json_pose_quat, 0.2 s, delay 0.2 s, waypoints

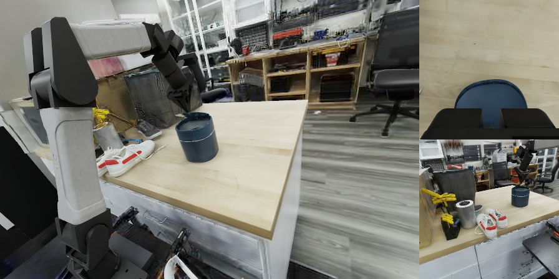R 445 35 187, 48 4 -87, 8 -100 0, 0. Camera -28 -362 380, 72 51 -47, 47 -86 -22
{"arm": {"position": [0.445, 0.035, 0.187], "rotation": [0.010, -0.967, -0.036, -0.250], "gripper": 0.000}}

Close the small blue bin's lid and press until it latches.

{"arm": {"position": [0.421, 0.028, 0.173], "rotation": [0.005, -0.976, -0.029, -0.216]}}
